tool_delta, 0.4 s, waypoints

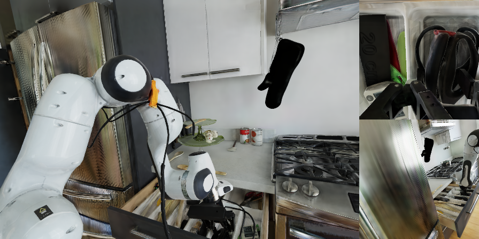R 119 576 600, 22 97 -9, -85 23 47, 48. Camera 454, -1 17 99, 100 9 0

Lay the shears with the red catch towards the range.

R500501500500500499456
